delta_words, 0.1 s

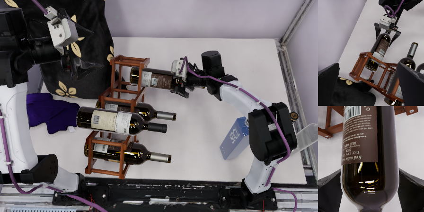R 39 841 536, -87 41 28, 16 -30 94, 74. L -178 512 429, 89 24 39, 30 32 -90, 84. Camera 981, -2 89 45, 100 2 0

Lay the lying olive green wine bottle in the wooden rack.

R left 24 up 1 away 7 tipaway 1 cw 1 tipleft 1 close 41 L tipaway 0 open 1
